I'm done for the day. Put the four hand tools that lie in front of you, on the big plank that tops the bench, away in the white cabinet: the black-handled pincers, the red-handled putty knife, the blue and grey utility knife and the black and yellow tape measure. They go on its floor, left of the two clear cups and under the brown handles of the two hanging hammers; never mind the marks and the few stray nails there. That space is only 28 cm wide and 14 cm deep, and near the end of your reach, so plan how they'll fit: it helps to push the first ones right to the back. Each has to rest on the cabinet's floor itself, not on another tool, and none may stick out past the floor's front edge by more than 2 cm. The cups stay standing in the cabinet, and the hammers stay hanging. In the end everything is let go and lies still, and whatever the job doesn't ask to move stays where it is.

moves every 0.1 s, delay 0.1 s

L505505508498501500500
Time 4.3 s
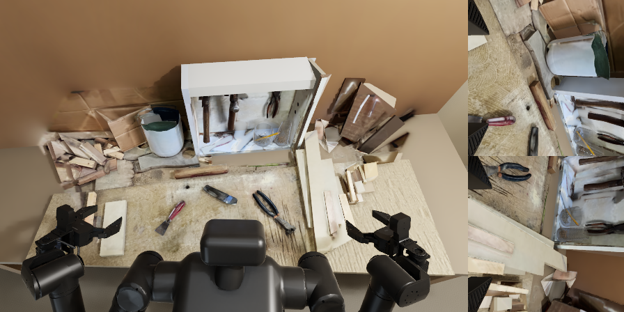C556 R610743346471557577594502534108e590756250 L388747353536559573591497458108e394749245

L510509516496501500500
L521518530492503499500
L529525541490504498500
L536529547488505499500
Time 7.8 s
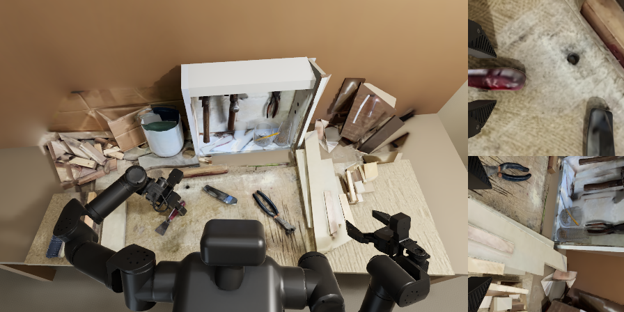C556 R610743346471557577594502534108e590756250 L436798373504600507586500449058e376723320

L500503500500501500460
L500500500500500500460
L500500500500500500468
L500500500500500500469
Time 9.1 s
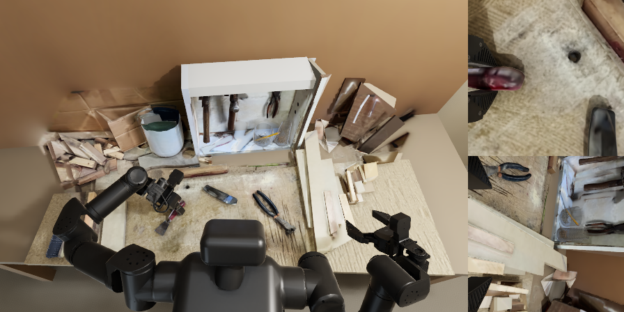C556 R610743346471557577594502534108e590756250 L436799373505600507586499449031e375722321

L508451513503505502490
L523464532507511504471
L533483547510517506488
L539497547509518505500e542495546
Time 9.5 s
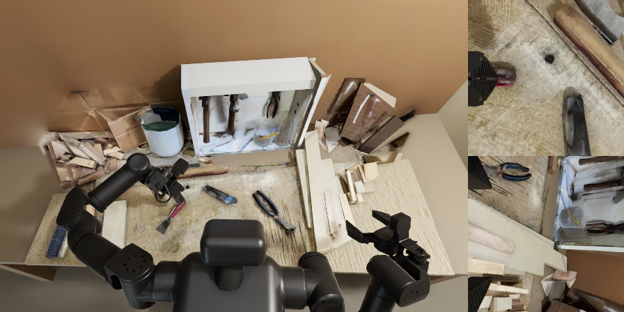C556 R610743346471557577594502534108e590756250 L442783381502599513579507439000e380716329

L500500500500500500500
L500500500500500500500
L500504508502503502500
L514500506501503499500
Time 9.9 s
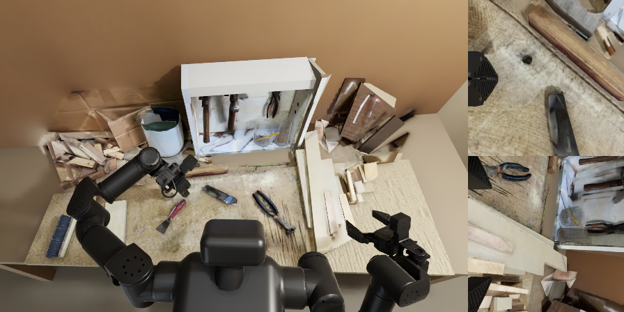C556 R610743346471557577594502534108e590756250 L445784387499598517574512434000e385715335

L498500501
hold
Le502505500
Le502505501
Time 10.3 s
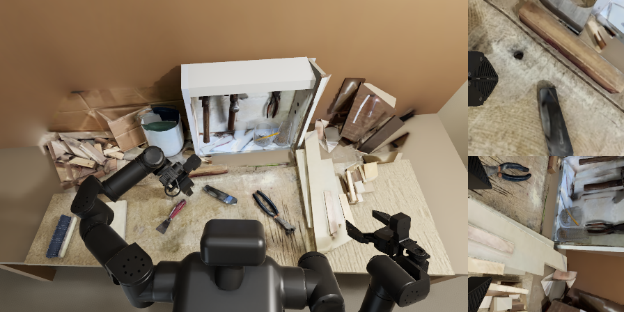C556 R610743346471557577594502534108e590756250 L449783388501598518573512432000e387716337

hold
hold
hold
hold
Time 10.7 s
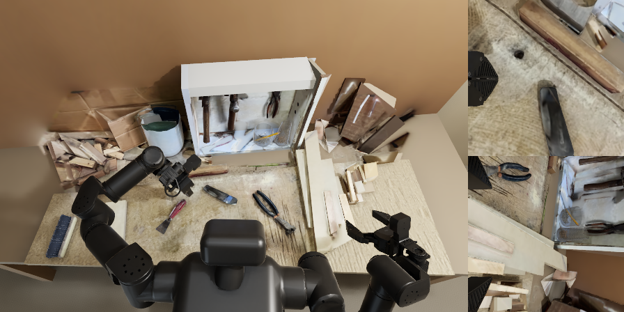C556 R610743346471557577594502534108e590756250 L449784388501598518573512432000e387717337

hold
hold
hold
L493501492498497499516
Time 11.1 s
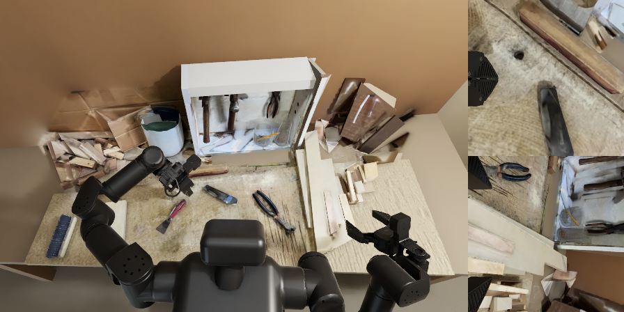C556 R610743346471557577594502534108e590756250 L449784388501598518573512432000e387717337

L486502483496493498516
L474503471494488497540
L469504463492485496536e466487462
L473504470494488497538e473487467
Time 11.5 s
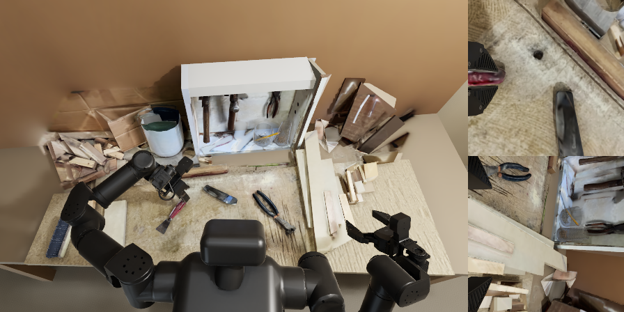C556 R610743346471557577594502534108e590756250 L442784380503599512581504442026e380715330

L482503479496492498524
L493501489498496499513
L497501495499499500505
L501501498
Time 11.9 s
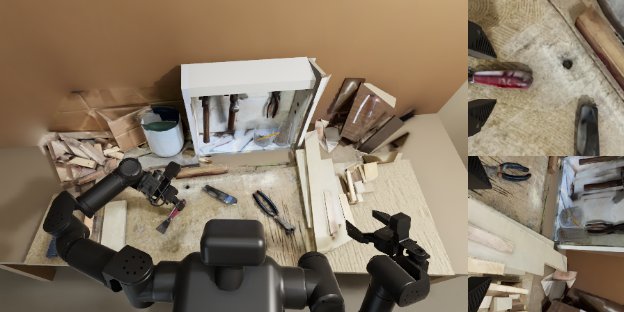C556 R610743346471557577594502534108e590756250 L435785373505600507587500451056e373712321

hold
hold
L502512502500502500500
L504523506500504500500
L504528504
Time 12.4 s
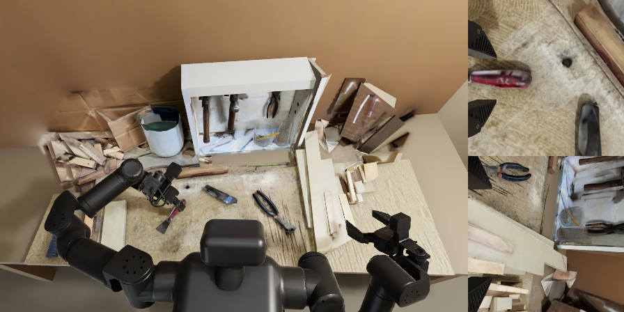C556 R610743346471557577594502534108e590756250 L436788374505600507586500448057e374713322

L502529503
L501525501
L501519501
L501509501500499500460
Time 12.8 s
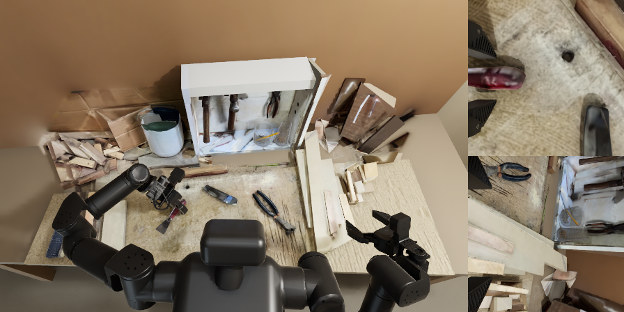C556 R610743346471557577594502534108e590756250 L437798375505600507585500447057e376718323

L500503501500499500460
L500500500500500500460
L500500500500500500468
L500500500500500500469
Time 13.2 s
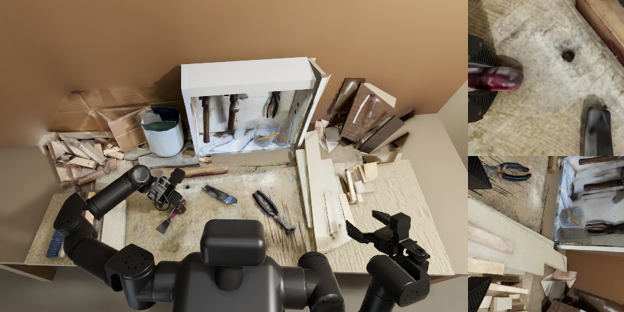C556 R610743346471557577594502534108e590756250 L437800375505600507585500448031e376719323

L500500500500500500469
L500500500500500500469
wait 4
L500489500
L500478500
L505460511503503501490
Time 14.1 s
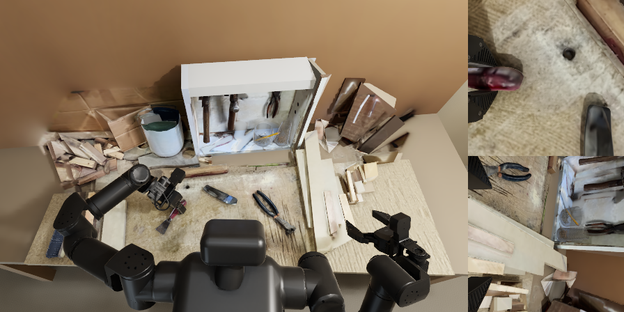C556 R610743346471557577594502534108e590756250 L437798374505600506585499448031e377718324

L512449519504507503490
L528465539508514504490
L538487553511519506490
L542499550510519506490
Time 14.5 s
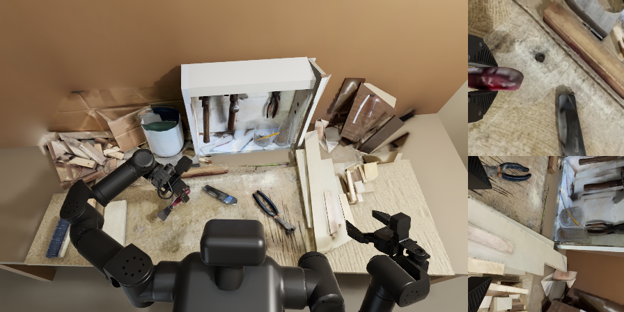C556 R610743346471557577594502534108e590756250 L445784385501599514576508436031e383713334

L539499547510518505490e539487534
L533500542509516505490
L531498539509516505490
L534501538508517505490
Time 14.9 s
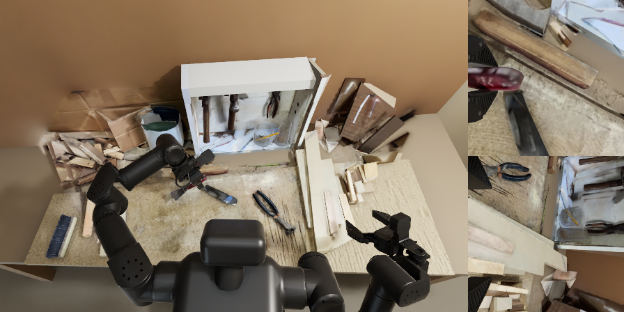C556 R610743346471557577594502534108e590756250 L460785403499596527557523421031e400711347

L536502541509518506490
L542503546510520507490e538472518
L542505550511521508490e542472517
L532504549510519508490
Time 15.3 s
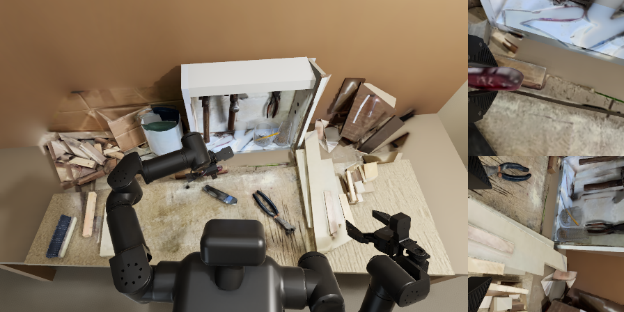C556 R610743346471557577594502534108e590756250 L477786421502592540532537413031e414705354

L527505543508516507490
L517503532507511505490
L511502521505507504490
L503500511502503502490
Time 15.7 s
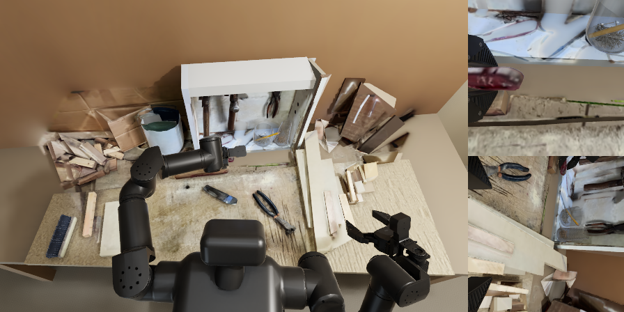C556 R610743346471557577594502534108e590756250 L488788435504587549512548413031e426700357

L501498505
L498498503
L498498502
L498498502
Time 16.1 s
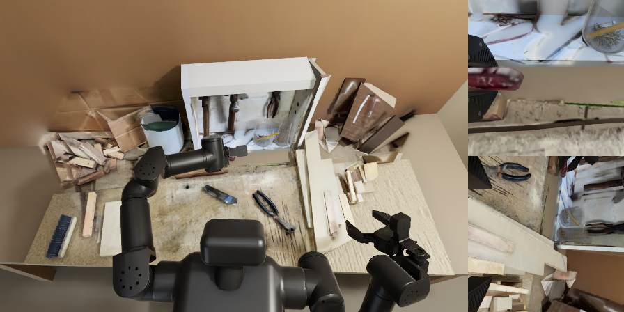C556 R610743346471557577594502534108e590756250 L489788437504587550508549413031e428700358

L499498502
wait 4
L499503509
L498505518
L495509528
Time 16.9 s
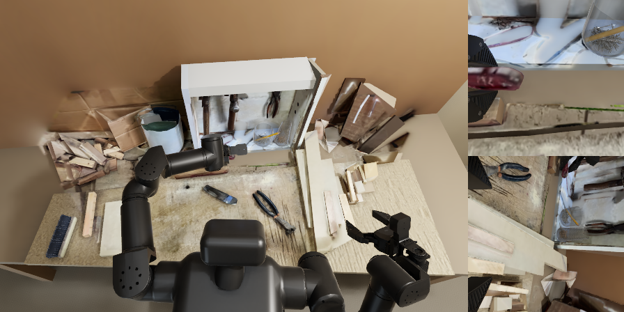C556 R610743346471557577594502534108e590756250 L489788439505586550508550414031e429700358

L494511533
L493512533
L493512530
L494513523e522523497
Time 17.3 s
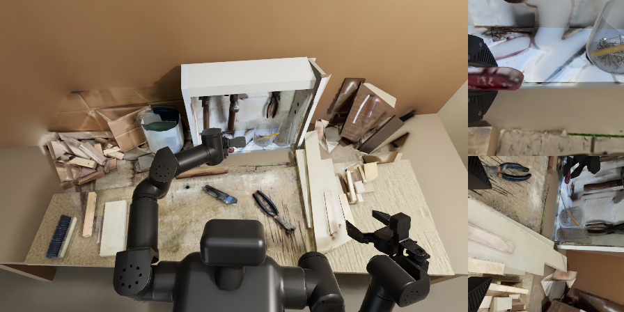C556 R610743346471557577594502534108e590756250 L488791453505586550508550414031e438705358

L495513517e520523496
L499514508
L499511506
L499505504503500500514
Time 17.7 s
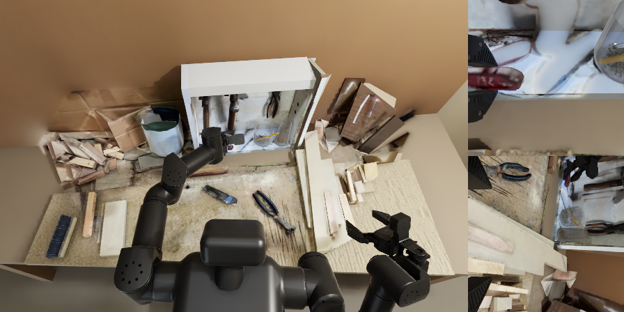C556 R610743346471557577594502534108e590756250 L487796459504586550508550414031e446712357

L499502502505500501500
L501500500508500501512
L503497502512500501505
L503498507512502500500
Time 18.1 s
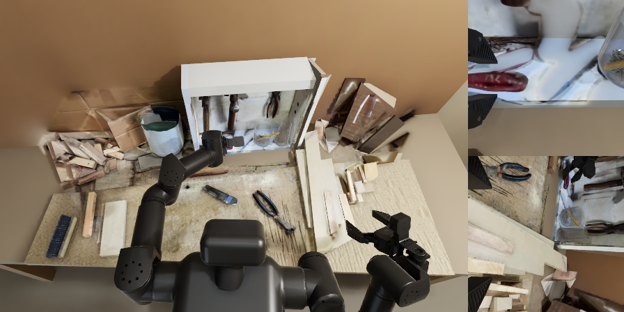C556 R610743346471557577594502534108e590756250 L486795462502580560507559420043e443713357

L503499514512502499500e490516497
L498500521513502499494e497519496
L498503522511501498494
L496502520509501499494
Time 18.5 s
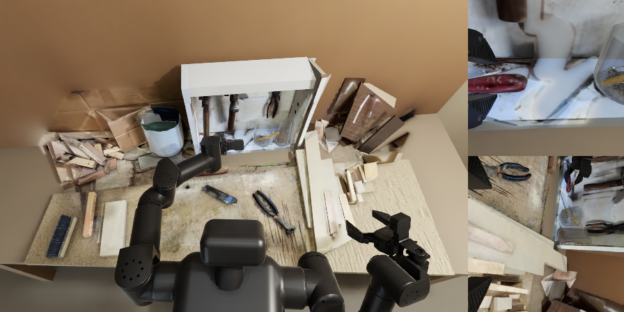C556 R610743346471557577594502534108e590756250 L487794468505569572506572431042e439717356

L497501516508500499500
L498502511505500500500
L499502507504500500500
L499501504
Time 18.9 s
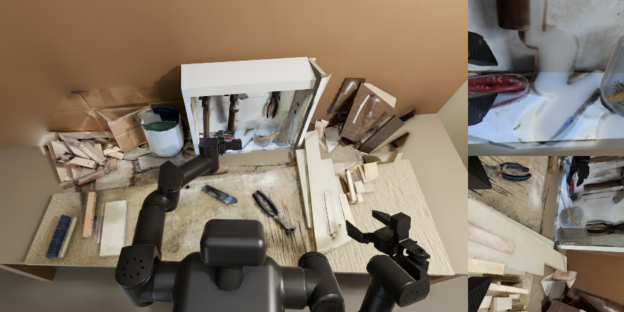C556 R610743346471557577594502534108e590756250 L485793475506560580505580440037e442721355

L499503500
L500502499
L501502499
L501502499
L501502499
hold
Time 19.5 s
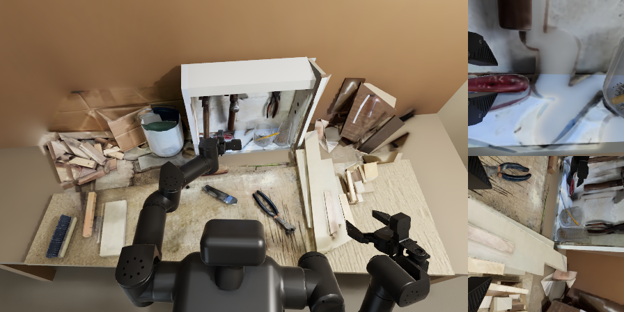C556 R610743346471557577594502534108e590756250 L485794476506558581505581442037e443722355

hold
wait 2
R491503504501494499500 L501498495
R481506508502488497500 L501496490
R463514516503477495500 L504491479
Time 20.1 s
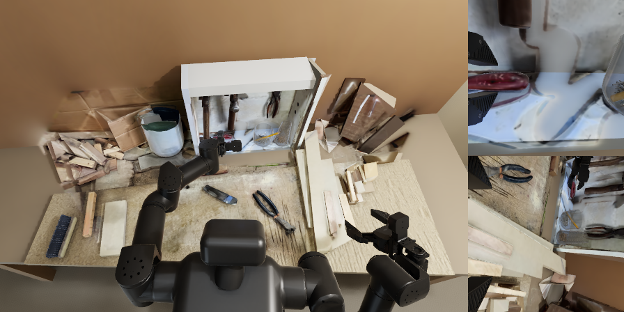C556 R608743347468557576592499539108e590756249 L485794475505558581505581442037e440721355

R449519522503468493500e509491493 L506488470
R442522524503463493500e522484495 L510483456
R443524522503462492500 L512479447
R442525520503463491500 L511477439497504500500e461496493
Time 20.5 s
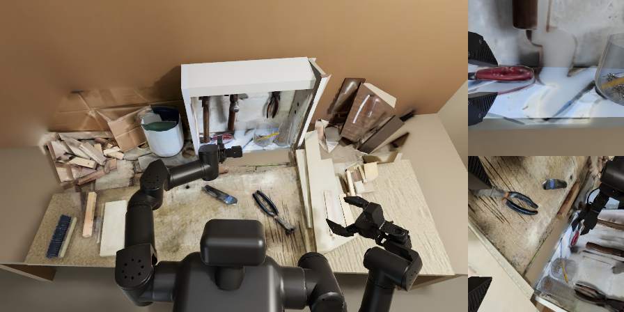C556 R588750356444558559565487575108e594753250 L485789461504558581506581442037e427718355

R441524519503462490500e541477528 L508477434494505501500e464495492
R442523516504462489500e546470536 L495484433485508503507
R444524512504462488500 L486488433478513506507
R446524508504463488500 L470486442475514509512
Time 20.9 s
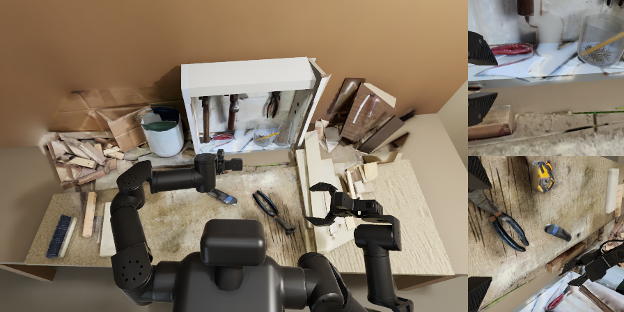C556 R565758364430565528515475596108e609745262 L484783434509571569497570429039e412711353

R448523507505464487500 L468491441471516510509
R453520503505467487500e523463564 L464492443471516510513
R457518500505469487500e510472562 L462493445472515511510e478472485
R458519493506468485500 L465495451475513510511e484486488
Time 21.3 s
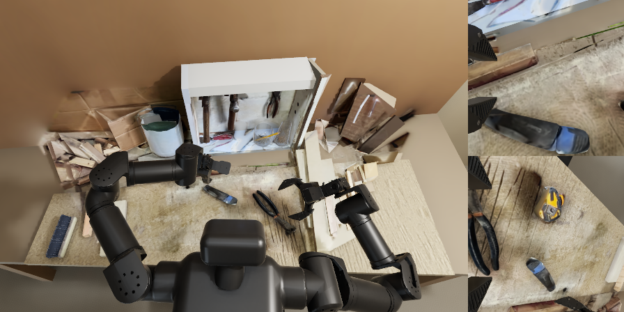C556 R544767366436577499463470588108e618735286 L472780409509595531471532410052e401692348

R454519490508466484500 L471497456477511508508
R450516483511465484494 L479497471484508505507
R451516476512466484494e470508548 L485498482490505504500
R453516469511466483493e469503545 L492499491495502502500
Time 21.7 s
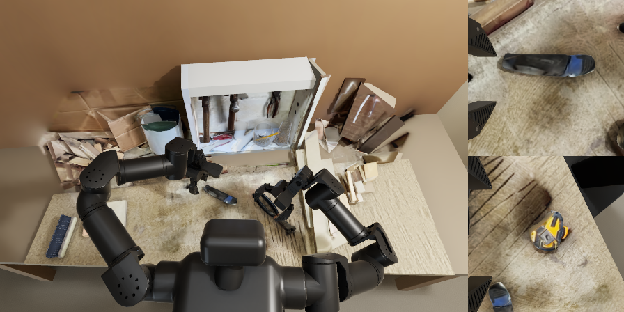C556 R530775362458589484426476563107e611738305 L463779393502600504456504410061e397688345

R457518467511466482495 L497500498
R460515471510470485500
R468513475509475486500e472475547
R479509483507482490500e477478536
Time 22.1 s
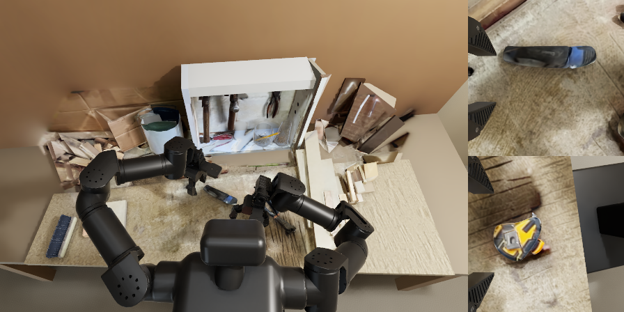C556 R511783348490598486402492517100e598736325 L461779391500600500454500411063e397688345

R486506489505487493500
R494503496503494496500
R497501498e496495506
Re501494503
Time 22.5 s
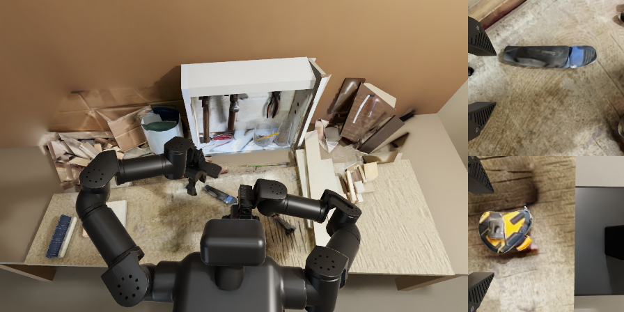C556 R506785344500600491400500502100e592732334 L461779391500600500454500411063e397688345

hold
hold
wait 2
R500511500
R501522501500498500500
